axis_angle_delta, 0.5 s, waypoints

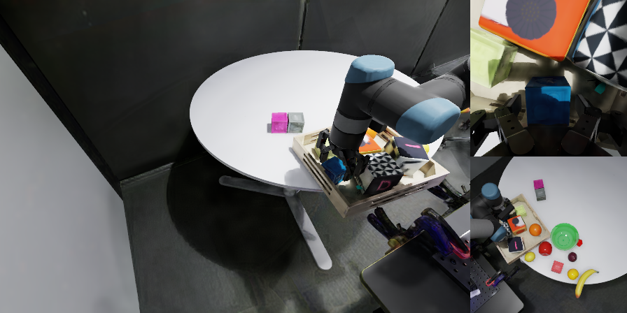R 413 149 48, 0 1 -100, -99 -12 0, 75. Camera 126 542 548, 66 -23 -71, -41 -91 -8

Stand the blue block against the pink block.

position: 0.0 0.0 0.2; rotation: -0.97 -0.23 0.09 0.3; gripper: 1.2
